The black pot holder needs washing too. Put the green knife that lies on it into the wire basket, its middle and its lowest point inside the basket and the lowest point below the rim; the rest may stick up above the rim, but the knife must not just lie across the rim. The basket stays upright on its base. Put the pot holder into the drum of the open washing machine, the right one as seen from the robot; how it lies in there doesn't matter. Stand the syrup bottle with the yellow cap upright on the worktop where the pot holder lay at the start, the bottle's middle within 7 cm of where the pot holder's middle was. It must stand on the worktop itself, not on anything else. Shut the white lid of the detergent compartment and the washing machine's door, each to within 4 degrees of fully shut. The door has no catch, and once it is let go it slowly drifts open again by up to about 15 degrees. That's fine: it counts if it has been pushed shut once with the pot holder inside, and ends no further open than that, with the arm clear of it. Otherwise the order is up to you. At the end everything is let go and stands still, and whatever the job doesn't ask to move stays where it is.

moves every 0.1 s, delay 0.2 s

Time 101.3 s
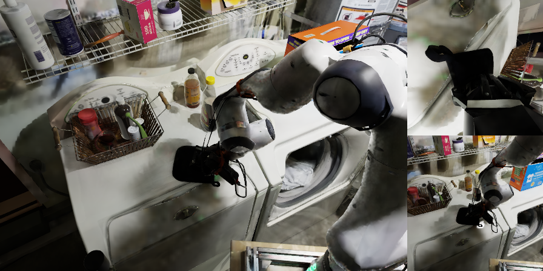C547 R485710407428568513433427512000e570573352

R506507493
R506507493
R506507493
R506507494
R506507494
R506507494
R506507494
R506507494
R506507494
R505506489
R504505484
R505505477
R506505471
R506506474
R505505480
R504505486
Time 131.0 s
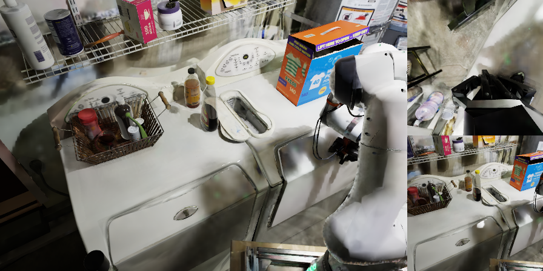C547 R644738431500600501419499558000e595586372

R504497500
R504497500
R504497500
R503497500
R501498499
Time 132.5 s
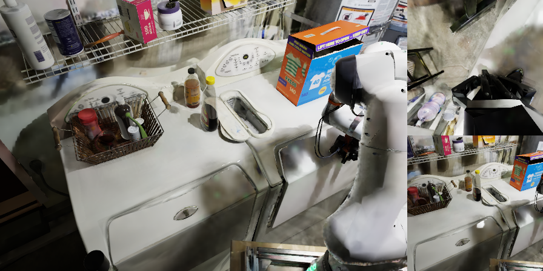C547 R645735430500600497419502558000e594584370

R433441480495484495500
R420443486497482494500
R414447489499481493500
R413452491501480493500
R413456493502480493500
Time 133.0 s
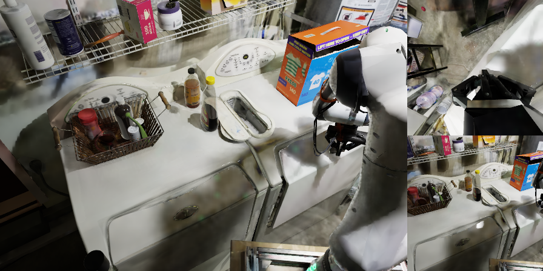C547 R628716426510599489409514540000e586572355

R412461494504479493500
R412465496506479494500
R411470497507479494500
R409473497508478494500
R408478498510478493500
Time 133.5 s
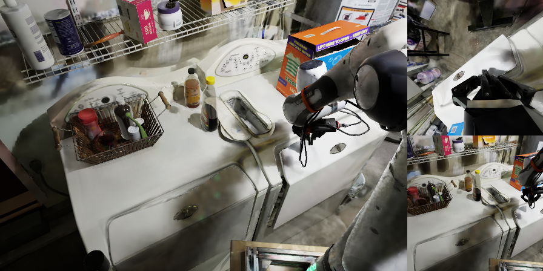C547 R596700426526596496405526514000e586563336

R407481499511477493500
R408486499511477493500
R410488500511478493500
R413491504511479492500
R415493508512479492500
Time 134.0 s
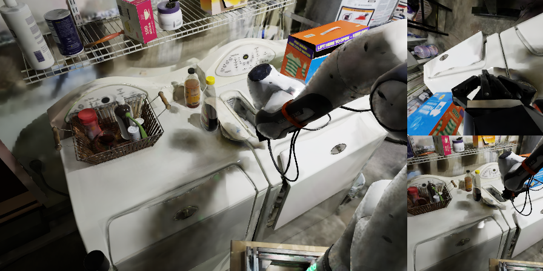C547 R562691426534592518407536491000e586561330

R418501513512481491500
R420509515513483491500
R427523520513487492500
R432534524513490493500
R442546528512493495500
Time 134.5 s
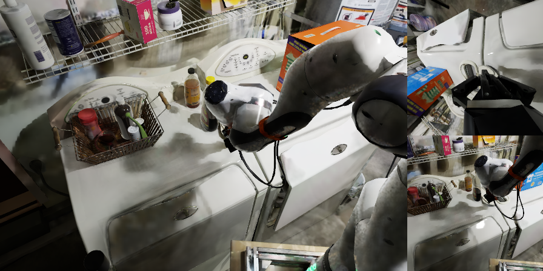C547 R533687427534585541415546476000e575563330

R448555530512496497500e431540530
R462556526508497498500e442539529
R472555520505498500500
R481548514
R486541510499497502500
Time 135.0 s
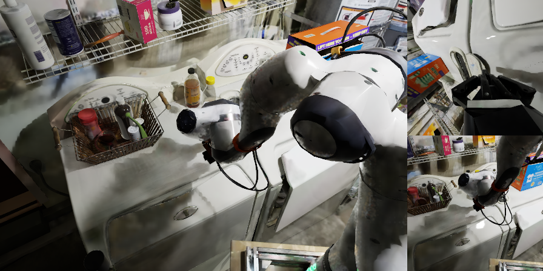C547 R518699435537574556419556480000e556572335

R488530505498497502500
R488522502498497502500
R487516500498497502500
R487514498498497502500
R487514497498497502500
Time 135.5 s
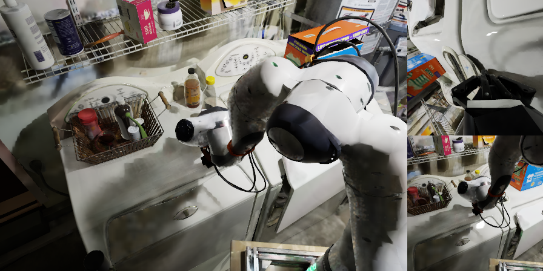C547 R517707439538572558420557481000e549578340

R488514496498497502500
R491513497498498502500
R494509499
R497505500
hold
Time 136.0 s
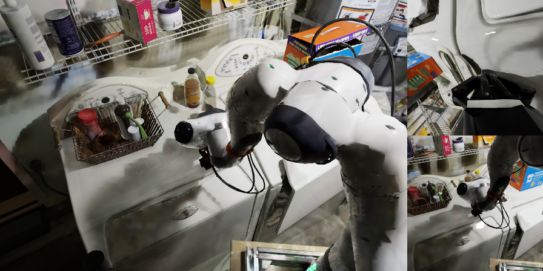C547 R514711438535574557419555479000e548579340

hold
hold
R505499501
R510499504
R515499506
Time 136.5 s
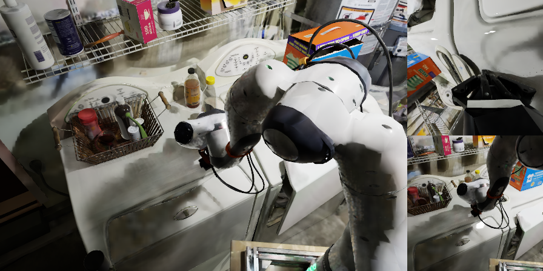C547 R514711439535574557419555478000e548579341

R519499508
R521499508
R522498507
R520490504
R520482502
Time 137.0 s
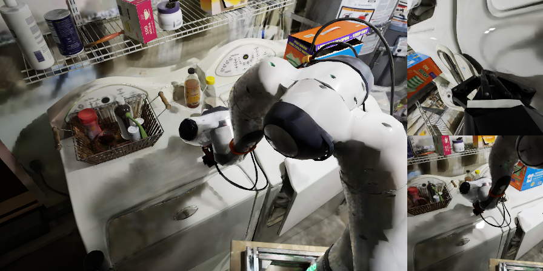C547 R517711443535574557419554479000e549579343

R518473501
R518465499
R522458500
R528455500
R535454502
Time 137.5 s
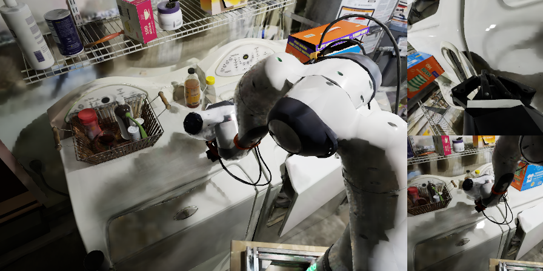C547 R520705446534574558418554480000e553577342

R540455502498500498500
R544460503498500497500
R547465504498500497500
R549473506498500497500
R550480507498499498500
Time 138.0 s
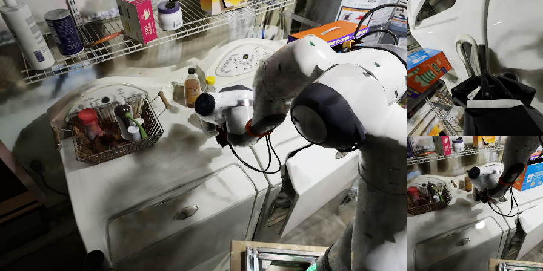C547 R529693452534574558418554480000e561571341

R549489508497499498500
R548497509497498499500
R541502507497498500500
R534505504
R521505499
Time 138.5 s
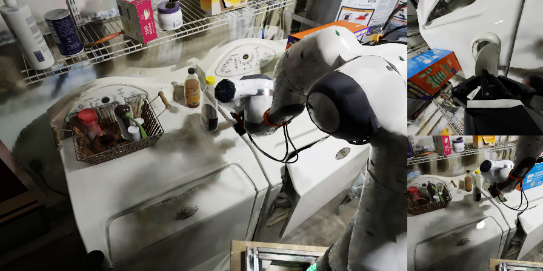C547 R546687459536573558419555481000e567569341

R511503496
R504502494
R502501494
R503501494
R503501494
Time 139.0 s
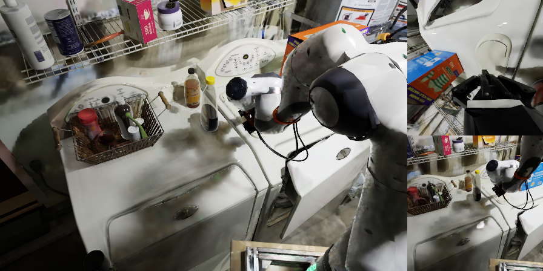C547 R552688461535574557418554480000e569569342

R503501494
R502500495
R501499496
R500498498
R500497498
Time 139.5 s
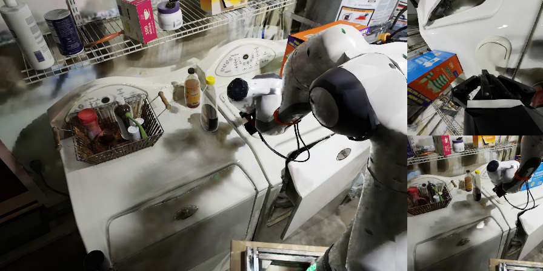C547 R553689460535574557419555478000e569569342

R500497499
R500497499
R501498499
hold
hold
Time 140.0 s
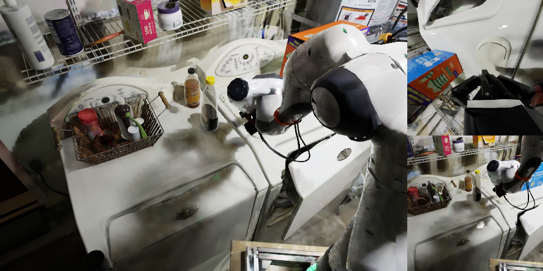C547 R553689460535575557419555478000e570568342

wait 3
R502491499499502502500
R504482498497503504500
R507462495492505509500
R510444492488507512500
R498429489483510516540
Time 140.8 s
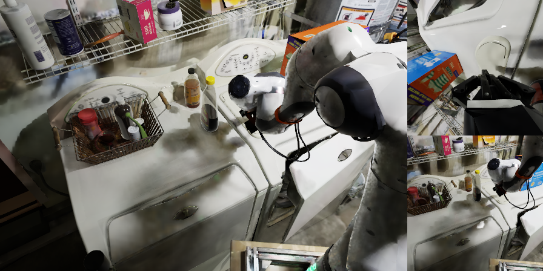C547 R553686460533576555418552478000e572567340

R483420487481511518540
R464418487479511519540
R451422489478511518540
R440430494478512517540
R432437499478512516540
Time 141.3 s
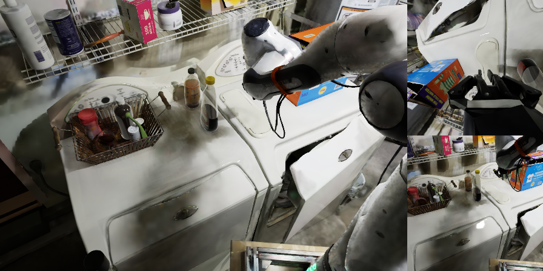C547 R551660456521592533406528481024e583562332

R420456507480510513533
R412473515483509510525
R410497522487507506516
R413514526490505502508
R429521525492505500500
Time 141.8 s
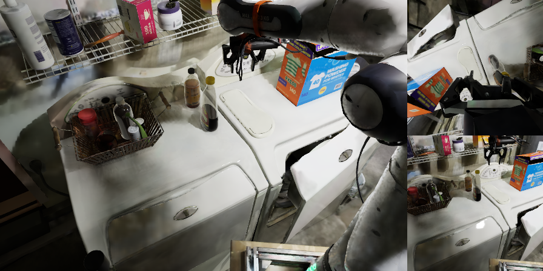C547 R524635452500600507400501490070e575566338

R444520521494504499500
R464514516496504499500
R479508511497503500500
R487504507497503500500
R490503503497503501500
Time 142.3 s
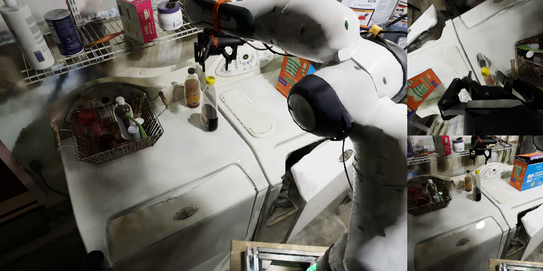C547 R507640457501600503400501491070e562574348

R489504502497503501500
R489506501497503501500
R490507502498502500500
R493505502
R496502502
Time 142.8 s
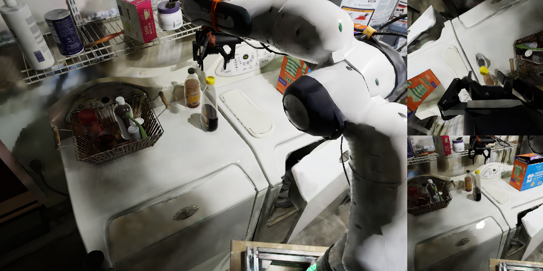C547 R506640457500600501400500493070e561576350

R498499501
R500497500
R501497499
R501499498
R501500498
